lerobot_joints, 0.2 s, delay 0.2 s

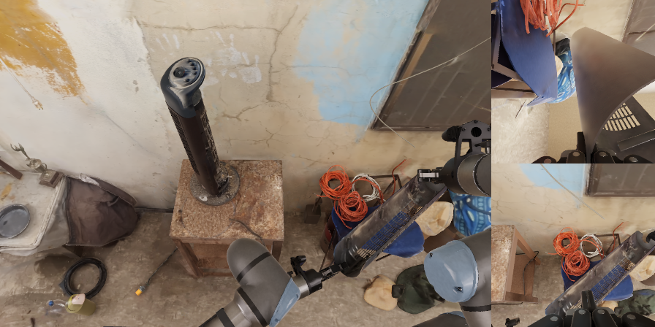R joints -71 -53 -112 -78 81 16, 371 -419 523, 48 -1 -88, 0 -100 1, 1. L joints -141 -177 -87 78 76 -86, 303 -335 -30, 42 -90 -12, 0 -13 99, 5. Camera -15 -14 1212, 52 3 -85, 2 -100 -2
{"right_j1.pos": -70.7, "right_j2.pos": -52.7, "right_j3.pos": -112.3, "right_j4.pos": -78.0, "right_j5.pos": 80.6, "right_j6.pos": 16.3, "right_grip.pos": 1, "left_j1.pos": -141.2, "left_j2.pos": -177.4, "left_j3.pos": -87.2, "left_j4.pos": 77.6, "left_j5.pos": 76.3, "left_j6.pos": -85.7, "left_grip.pos": 6}

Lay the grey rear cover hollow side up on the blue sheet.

{"right_j1.pos": -70.7, "right_j2.pos": -52.7, "right_j3.pos": -112.3, "right_j4.pos": -78.0, "right_j5.pos": 80.6, "right_j6.pos": 16.3, "right_grip.pos": 1, "left_j1.pos": -140.2, "left_j2.pos": -196.9, "left_j3.pos": -64.2, "left_j4.pos": 81.3, "left_j5.pos": 73.3, "left_j6.pos": -80.4, "left_grip.pos": 0}
